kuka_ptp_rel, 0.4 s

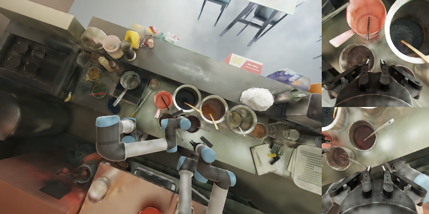R joints -176 -136 131 -85 -89 26, 177 -179 265, 1 2 -100, -37 -93 -2, 34. L joints -246 -90 119 -115 -78 -109, 343 17 171, 16 14 -98, 69 -73 1, 34. Camera 252 135 1257, 12 4 -99, 35 -94 0

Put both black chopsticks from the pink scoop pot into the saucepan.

R: GRIP(34.1)
L: PTP_REL {A1 5.11, A2 -1.84, A3 1.88, A4 -0.56, A5 1.42, A6 3.97}
L: GRIP(33.7)
